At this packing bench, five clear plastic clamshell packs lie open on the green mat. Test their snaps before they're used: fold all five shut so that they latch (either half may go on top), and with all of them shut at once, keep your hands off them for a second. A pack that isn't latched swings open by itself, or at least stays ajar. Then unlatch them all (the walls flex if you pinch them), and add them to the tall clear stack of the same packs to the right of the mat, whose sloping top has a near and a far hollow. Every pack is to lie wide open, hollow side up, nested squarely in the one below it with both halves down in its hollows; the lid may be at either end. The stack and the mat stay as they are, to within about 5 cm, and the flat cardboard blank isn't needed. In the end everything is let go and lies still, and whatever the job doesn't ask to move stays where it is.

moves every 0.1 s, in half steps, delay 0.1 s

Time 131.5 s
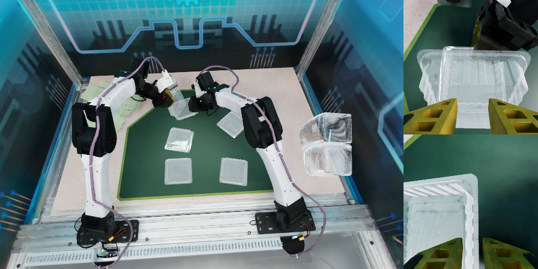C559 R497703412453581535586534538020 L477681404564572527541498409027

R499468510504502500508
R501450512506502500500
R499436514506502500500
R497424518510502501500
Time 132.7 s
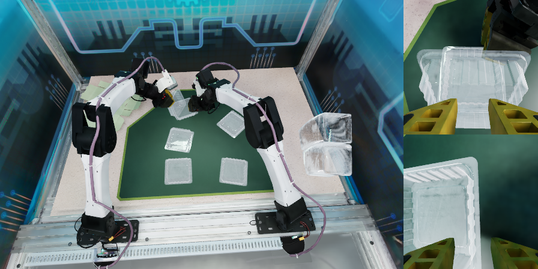C559 R498699409456585530588532536030 L477681404564572527541498409027

R488470525514500507500
R495494512506500502500
R498508504
R500510500
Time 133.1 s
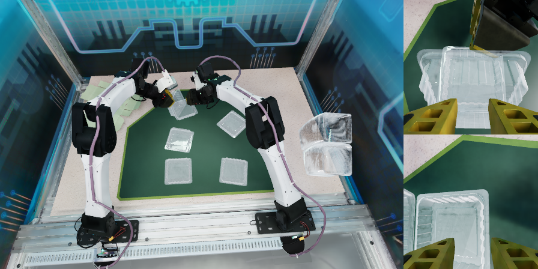C559 R497693413453580537586533538030 L477681404564572527541498409027

R500510500
R500512498
R500510498
R500510498
R500510498
R500512498
R500510498
R500510498
R523516509496500508469
R547520519491500515469
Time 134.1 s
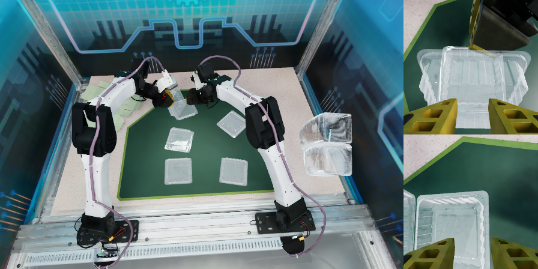C559 R497692413453580537586533538021 L477681404564572527541498409027

R555534521491500517489
R551550513489498515500
R520566497491494511500
R491574485494492508500
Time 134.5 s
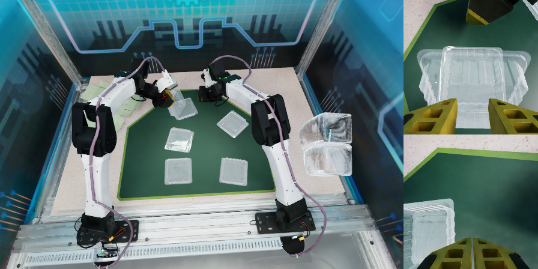C559 R506695419450578539586538534000 L477681404564572527541498409027

R479568479494490506500
R481562479492492504500
R483552477492492504500 L506500504
R485544477492492504500 L514502507
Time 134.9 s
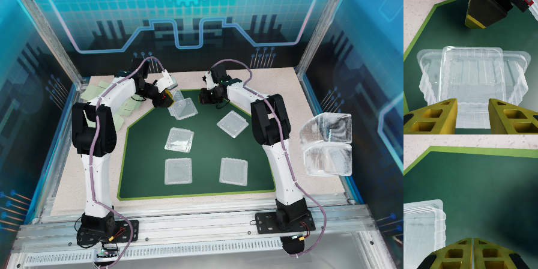C559 R506698420449576539585540534000 L477681404564572527541498409027

R487544475490492501500 L531506514
R487542475490492501500 L547518519
R487542475490492501500 L551532521
R489540477490494499500 L547542519
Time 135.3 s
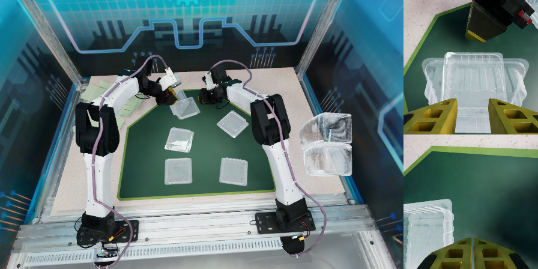C559 R506699419447576539584541535000 L482680406565571528540499408027

R493532482492496500500 L535550518
R499516490 L529554520
R500502496 L525556520
R502496502 L525556520
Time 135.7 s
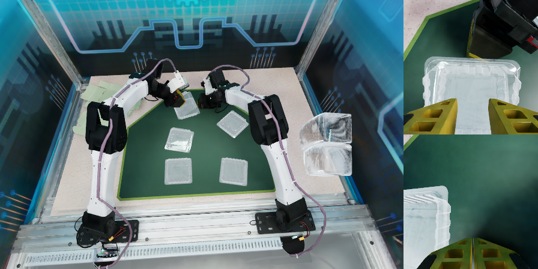C559 R505704416447577534584542535000 L488687408565571526540497408027

R514488507 L519556515
R525480514 L513558513
R527464514502500496500 L508550508
R527444514504500492500 L502542504
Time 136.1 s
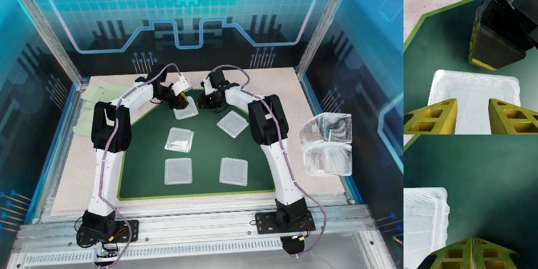C559 R504704416446577534583542537000 L492692410565570527540499408027

R527410516509502479500 L498536498
R527378518516504467500 L496536494496498504500
R542360501512508467500 L496528494494498504500
R559358478502510472500 L496520492494498504500
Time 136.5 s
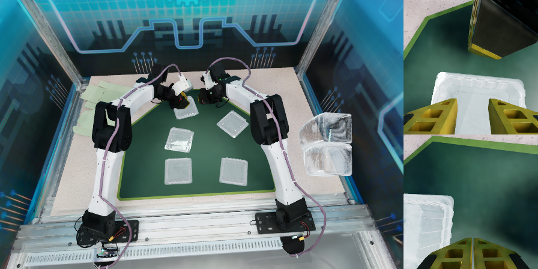C559 R506696419451579536585534539000 L492692411566570529540500408027

R611362421481518481500 L495488490494498504500
R657350385469526488500 L495456490494498504500
R682344365466534494540 L495440490494498504500
R688350367466540498540 L495428490
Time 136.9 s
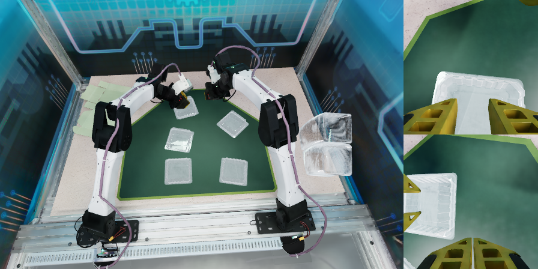C559 R518681409460586531590530533008 L492690412565570529541500409027

R673374360468544502540 L495462488502500502540
R653396349468544506540 L497498484506500500540
R648406339469550508540 L497504484506500500540
R648404343475556511526 L498486492510500499526
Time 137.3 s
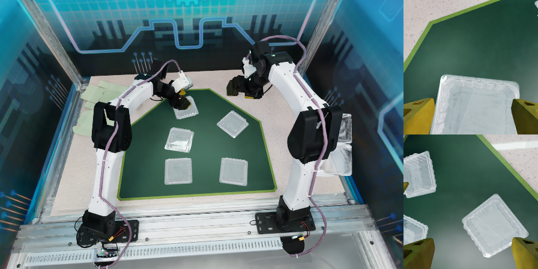C559 R542663395464589530593533514066 L492688411565570529541499409066

R650406341479566513511 L502456504514500497516
R648414339481572515500 L500458500510500499500
R644434332483582517500 L500454498510500499500
R641450330485590517500 L500454498510500499500
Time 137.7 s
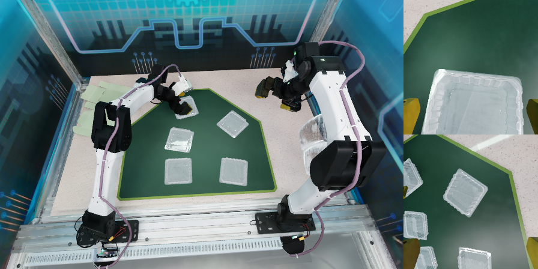C559 R571648373470588536589539478092 L492692410565571529541499409092

R643468328487606519500 L500458498508500498500
R642480330491618519500 L502466500508500498500
R628492339495622518500 L500486500
R611500350499618518500 L500504498
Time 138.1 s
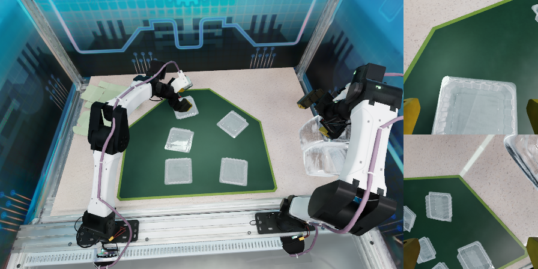C559 R598643349488587548561544434092 L492686411566568532541504409092

R592506367501610516500 L498514498
R583512379503606514500 L498512498
R549512411503578510500 L498510498
R528504440504554506500 L500510498
